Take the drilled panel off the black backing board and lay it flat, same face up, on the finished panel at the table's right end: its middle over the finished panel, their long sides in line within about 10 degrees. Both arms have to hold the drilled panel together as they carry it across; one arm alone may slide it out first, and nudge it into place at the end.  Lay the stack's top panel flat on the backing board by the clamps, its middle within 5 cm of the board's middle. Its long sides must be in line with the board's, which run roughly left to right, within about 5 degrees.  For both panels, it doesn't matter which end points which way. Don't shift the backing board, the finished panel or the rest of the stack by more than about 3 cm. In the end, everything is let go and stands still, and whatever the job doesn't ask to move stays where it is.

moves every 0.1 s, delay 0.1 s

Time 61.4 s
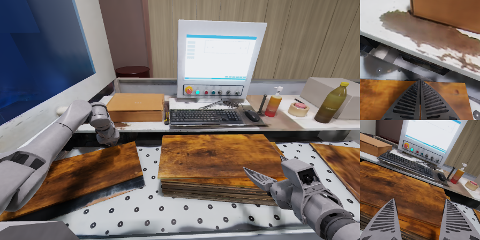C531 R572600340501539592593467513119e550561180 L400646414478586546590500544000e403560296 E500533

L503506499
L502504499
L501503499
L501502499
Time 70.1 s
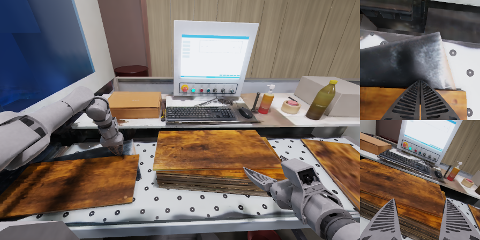C531 R572600340501539592593467513119e550561180 L413651399496598521598500518000e406540309 E500533

B483487500
B483487500
B483487500
B483487500
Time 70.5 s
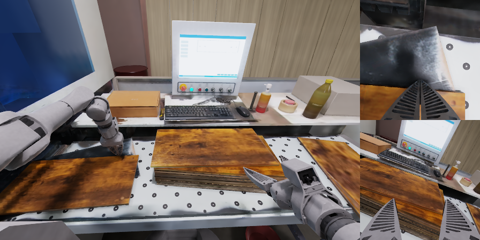C531 R572600340501539592593467513119e550561180 L413651399496598521598500518000e406540309 E500533

B482487500
B482487500
B482487500
B482487500
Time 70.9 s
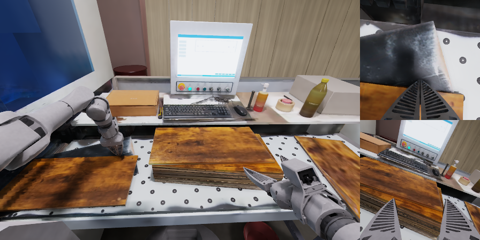C531 R572600340501539592593467513119e550561180 L413651399496598521598500518000e406540309 E500533

B481488500
B481489500
B480490500
B480490500
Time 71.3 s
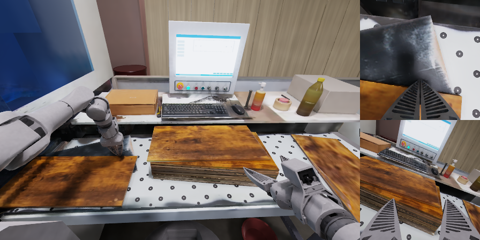C531 R572600340501539592593467513119e550561180 L413651399496598521598500518000e406540309 E500533

B479490500
B479490500
B479491500
B479491500
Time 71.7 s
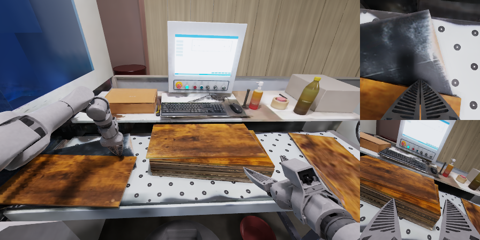C531 R572600340501539592593467513119e550561180 L413651399496598521598500518000e406540309 E500533

B479491500
B479491500
B479491500
B479491500
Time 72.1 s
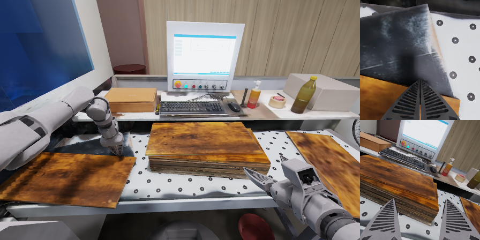C531 R572600340501539592593467513119e550561180 L413651399496598521598500518000e406540309 E500533

B480491500
B480491500
B480491500
B479491500
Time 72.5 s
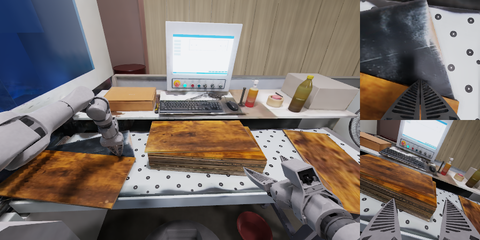C531 R572600340501539592593467513119e550561180 L413651399496598521598500518000e406540309 E500533

B479491500
B479491500
B479491500
B479491500
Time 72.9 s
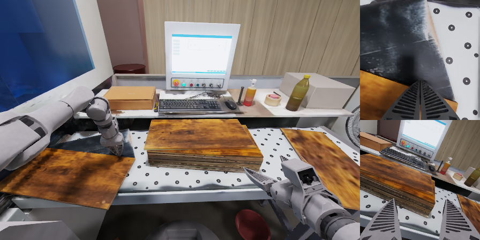C531 R572600340501539592593467513119e550561180 L413651399496598521598500518000e406540309 E500533

B479491500
B479491500
B479491500
B479491500
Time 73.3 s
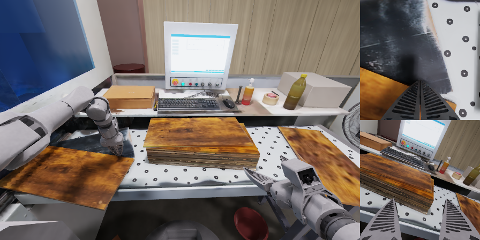C531 R572600340501539592593467513119e550561180 L414651399496598521598500518000e406540309 E500533

B484492500
B489494500
B493496500
hold
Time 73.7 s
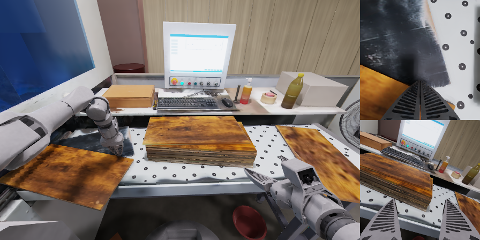C531 R572600340501539592593467513119e550561180 L414651399496598521598500518000e406540310 E500533

hold
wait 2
L500488501
L500476502
L499467505
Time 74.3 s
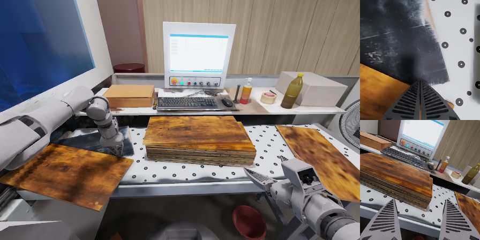C531 R572600340501539592593467513119e550561180 L414648398496598520598500518000e406539309 E500533

L499464507
L499476506e496484501
L498489505e497487501
L497492508
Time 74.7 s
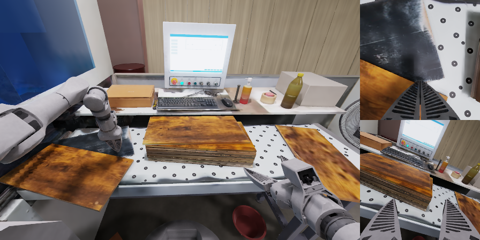C531 R572600340501539592593467513119e550561180 L413641398495598520598501518000e405536309 E500533

L502494506
L503496504
L502496504
L500498503
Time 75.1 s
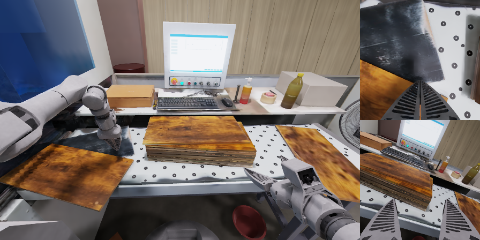C531 R572600340501539592593467513119e550561180 L413640399496598521598501518000e404534309 E500533

L501498502
hold
hold
hold
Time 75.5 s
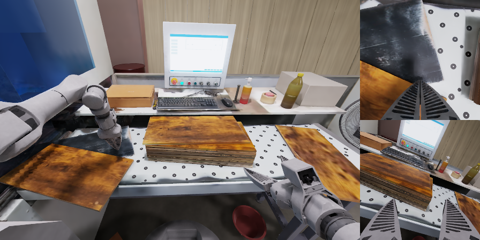C531 R572600340501539592593467513119e550561180 L414639399496598521598500518000e404534309 E500533

B494497500
B489496500
B485495500
B481494500
B480494500
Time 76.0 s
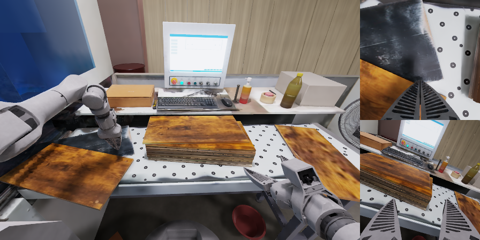C531 R572600340501539592593467513119e550561180 L414639400496598521598500518000e404534309 E500533

B479493500
B479493500
B479493500
B479493500
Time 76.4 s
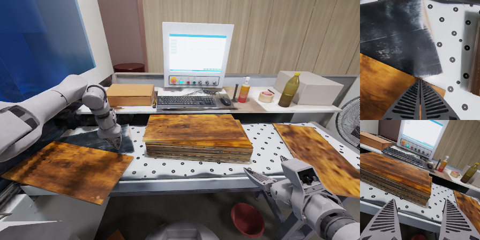C531 R572600340501539592593467513119e550561180 L414639400496598521598500518000e404534309 E500533

B479494501
B479494500
B479494500
B479494500
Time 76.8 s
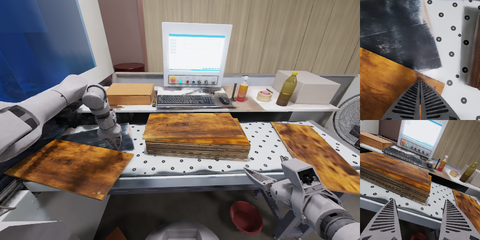C531 R572600340501539592593467513119e550561180 L414639400496598521598500518000e404534309 E500533

B479493500
B479493500
B479493500
B479493501
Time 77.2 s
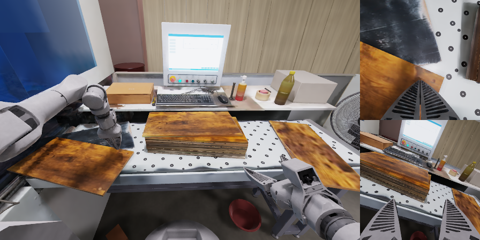C531 R572600340501539592593467513119e550561180 L414639400496598521598500518000e404534309 E500533

B479494501
B479494500
B479494500
B479494500
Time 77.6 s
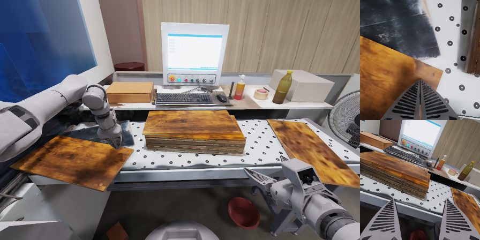C531 R572600340501539592593467513119e550561180 L414639400496598521598500518000e404534309 E500533

B479493500
B479493500
B480493500
B480493501
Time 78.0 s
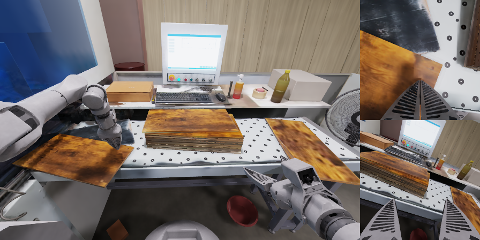C531 R572600340501539592593467513119e550561180 L414639400496598521598500518000e404534309 E500533

B480494500
B479494500
B479494500
B479494500
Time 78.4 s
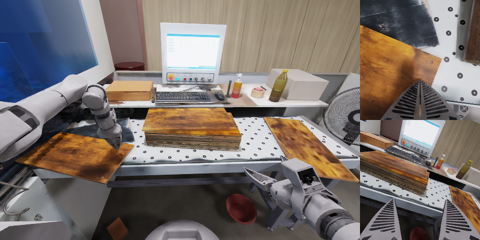C531 R572600340501539592593467513119e550561180 L414639400496598521598500518000e404534309 E500533

B484495500
B489496500
B493497500
hold
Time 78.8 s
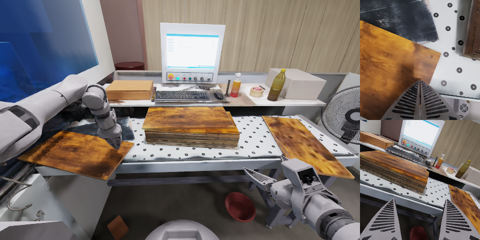C531 R572600340501539592593467513119e550561180 L414639400496598521598500518000e404534309 E500533

hold
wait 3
R492503501502497498500 L500499497503498497514
R485506502504495496500 L501499493506495495506
R476512503506492493500 L496503485508492494507
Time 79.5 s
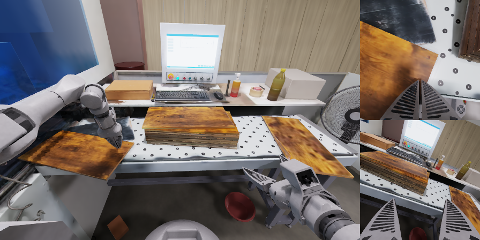C531 R570600340499536593592464515119e552561179 L415637400500596527598494521007e399536303 E500533

R470514503508490492500 L496505480510490492500e459506448
R466515503508488492494 L495506477510490491507e461497444
R466514503508488492494 L494502479511489491506
R467512504509488491494 L497503479511489491509
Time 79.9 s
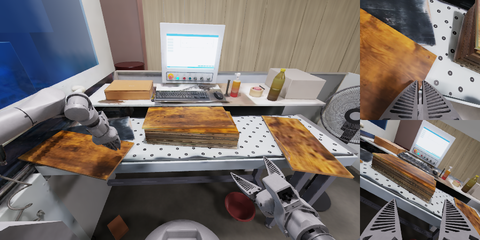C531 R558606341488526596585452523113e557562179 L415635395506590543592478533011e386537284 E500533

R466512504509489491500 L499507476511490490506
R466512505509489492495 L499507476511490490508
R467512505509488492500 L498507475510490491506
R467512505509488491500 L499506475510490491509
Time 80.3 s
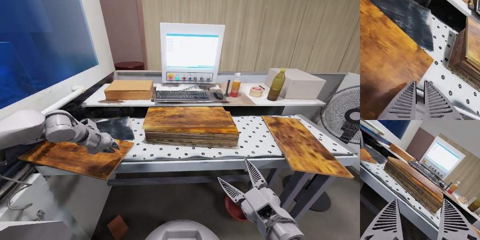C531 R546612342476516596575440529106e564568183 L417634389511579560582458540020e380531266 E500533

R466512505509488491500 L498505477510490491507
R466511505509489492494 L502516468510489488509e497510460
R467511504509489492494 L505520461511488486506e496531448
R468512504509489492494 L503518460513486485508e496547436
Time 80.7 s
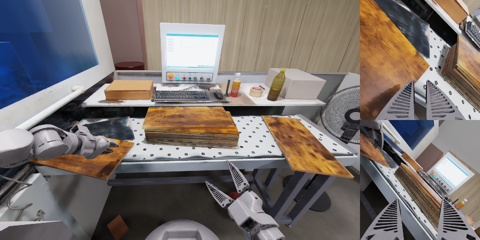C531 R533617343463508593562428531100e570576190 L417629389511568573573445540031e379532254 E500533

R468512505509488492500 L498517458513484484506e500554430
R467511505509488491496 L496518459511485485509e506549437
R467511505510489491500 L501509471511487487507
R468511505510489492495 L503501480512489488509
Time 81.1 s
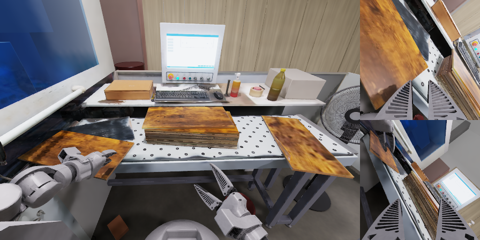C531 R520622344449501586548418530095e574584199 L417632377507551586554426540041e381548234 E500533

R469512505509489492500 L502497483512489488506
R469512506509489491495 L501497483512489489508
R469512506509489491500 L502495483513489489506
R469511506509489492495 L501495484513489489509
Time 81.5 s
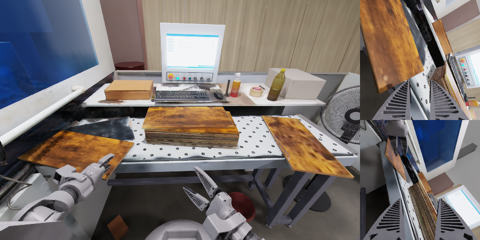C531 R508628345437498577534409525088e576590210 L419630370500534594536412532050e388560222 E500533

R469511505509489492500 L500496484513489489506
R469511505509489492500 L499496484513489489509
R470511506509489491500 L499495485513489490506
R470511506510489491494 L499495485513489490509
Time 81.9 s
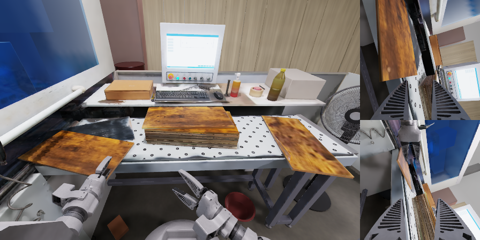C531 R495633346425497566520404518085e577596223 L419629364489518598519404519060e400572214 E500533

R470511506510489492494 L500495485513488490506
R471512507509489492494 L498504483512488489508
R471511507509489491500 L495512481512489489506
R474512507508491493500 L493523483508494494500
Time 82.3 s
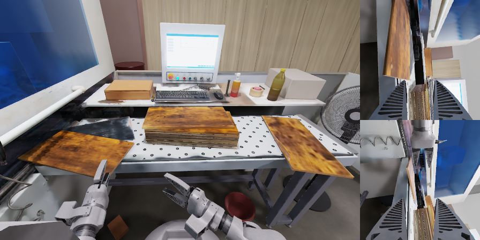C531 R482639347416498554507401508076e577599235 L418629357475503597503400503069e412581209 E500533

R477512508507493495500 L494531487503498497500
R480512508505494495500 L493531490e512508503
R487507508504496497500 L496520494e510507502
R491508507502498499500 L497517494
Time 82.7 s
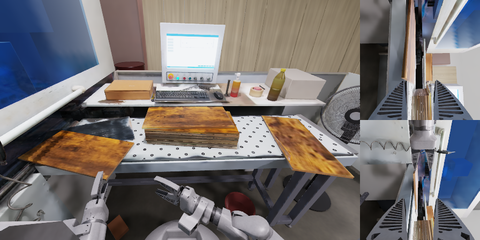C531 R475643349411500546501400501076e574601245 L415641352473502596500400502070e418585210 E500533

R492512506 L497515495
R492512505 L496515496
R494509505 L497510497
R495507504501500499500 L498508497
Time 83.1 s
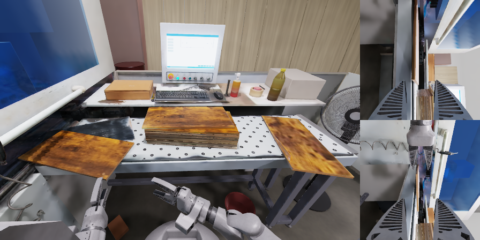C531 R472648350411500545501400501076e571601250 L414647351473501596501400502070e419586211 E500533

R496506503 L498506498
R496505502 L499505499
R497504502 L499503499
R497503502 L499503499
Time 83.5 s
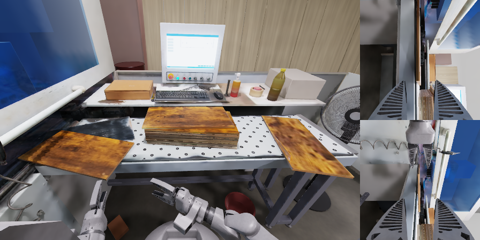C531 R471650351411500545500400501076e569601251 L413650350473501596501400502070e419587212 E500533

R497504502 L500503499
R497504502 L500503499
R498503502 L500502499
R498501501
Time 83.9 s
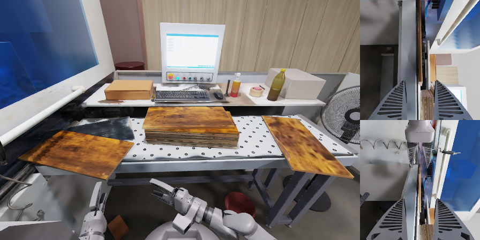C531 R470651351411500545500400501076e568601253 L412652349473501596501400502070e419587213 E500533

L502499500
L502498500
L502498500
hold
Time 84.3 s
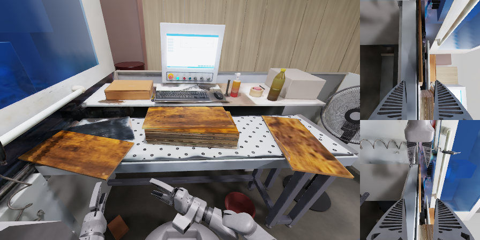C531 R469651351411500545500400500076e568601253 L412651349473501596501400501070e419588213 E500533

hold
hold
L497500507501499500500
L493500515
L490499526
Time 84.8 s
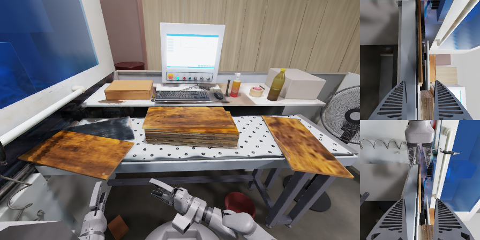C531 R469651351411500545500400500076e568601253 L411651352473500596501400500070e419588215 E500533

L487499532
L490500521
L492500519
L492503521
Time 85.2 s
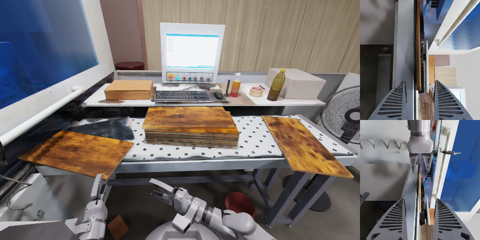C531 R469651351411500545500400500076e568601253 L408651360473499596501400499070e418590221 E500533

L492501523
L494501514
L495501511
L495503511
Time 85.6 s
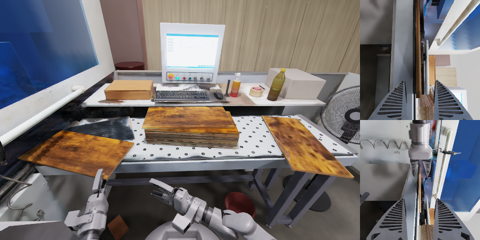C531 R469651351411500545500400500076e568601253 L406650367473499596501400499070e418591226 E500533

L495502512
L496502510
L497502508
L497503506
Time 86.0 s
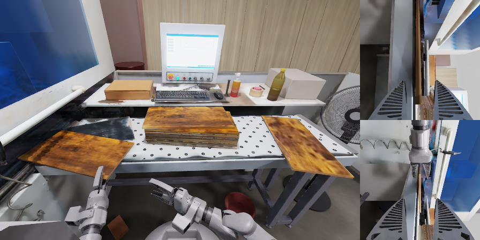C531 R469651351411500545500400500076e568601253 L405650371473499596501400499070e417592228 E500533

L497503505
L498503505
L498503506
L498504505
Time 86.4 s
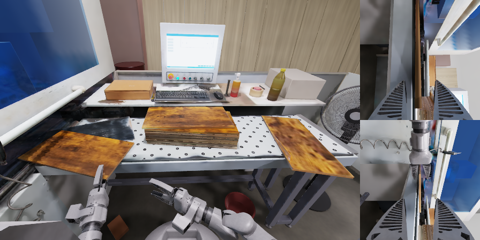C531 R469651351411500545500400500076e568601253 L404650373472499596501400499070e417592230 E500533

L499504503499500499460
L499503501499500499460
L499503500499500500460
L499503500499500500474
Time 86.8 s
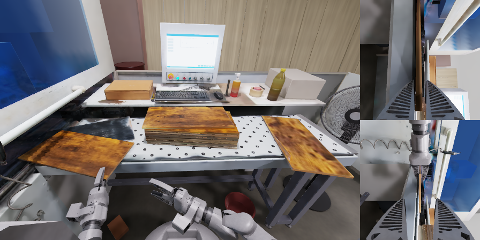C531 R469651351411500545500400500076e568601253 L404651373472499596500400499019e417592231 E500533

L500501500500500500481
L500501500500500500482
L500500500500500500482
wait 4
L506500494501502501490
L513499488501504502490
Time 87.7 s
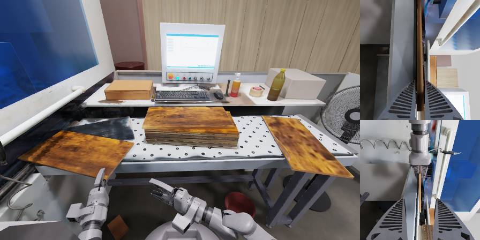C531 R469651351411500545500400500076e568601253 L404651373473499596500400499019e417592230 E500533

L522498481502506503490
L528498476503507503490
L531498474503507503490
L530499474502506502490
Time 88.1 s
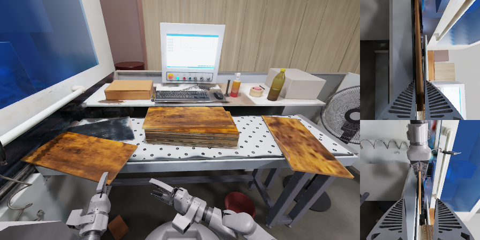C531 R469651351411500545500400500076e568601253 L413651365480496598504400497019e417591226 E500533

L529497474501506501490
L529496474501506501490
L519496483501504501490
L516496486501503500490
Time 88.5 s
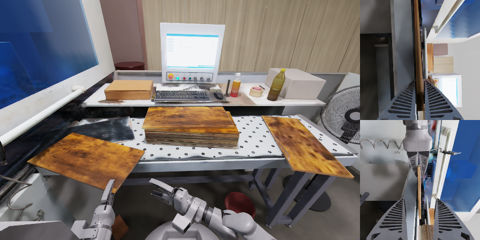C531 R469651351411500545500400500076e568601253 L423652356487496599504400497019e417590220 E500533

L517495486501503500490
L519496484501504500490
L512495489
L510495492500502500490
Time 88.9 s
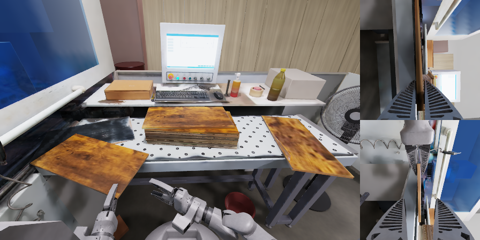C531 R469651351411500545500400500076e568601253 L428652352490497599504400497019e418588217 E500533

L511496492500502499490
L511498493499502499490
L509499494
L508500494499502499490e503498491
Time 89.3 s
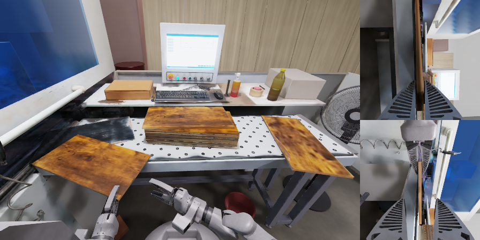C531 R469651351411500545500400500076e568601253 L431651349491497600502400497019e418587215 E500533

L507500495e503498492
L506501495499501498490
L507500496
L507500495499501499490
